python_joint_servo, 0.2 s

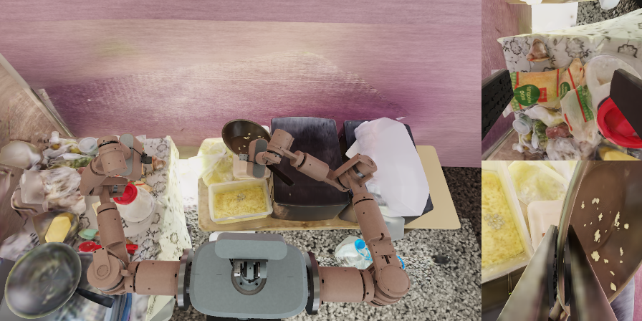R joints -9 96 28 -75 50 93 -19, 519 6 390, 45 24 -86, 89 -8 45, 3. L joints 3 65 -54 -105 -81 139 18, 423 424 484, 26 3 -96, -96 -8 -26, 82. Camera -94 19 1506, 48 2 -88, 3 -100 0
right.servo_j([-0.159, 1.667, 0.487, -1.309, 0.881, 1.620, -0.336])
right.gripper.move(0.003)
left.servo_j([0.048, 1.134, -0.936, -1.828, -1.413, 2.421, 0.320])
left.gripper.move(0.082)

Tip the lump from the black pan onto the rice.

right.servo_j([-0.152, 1.669, 0.483, -1.310, 0.872, 1.624, -0.327])
right.gripper.move(0.000)
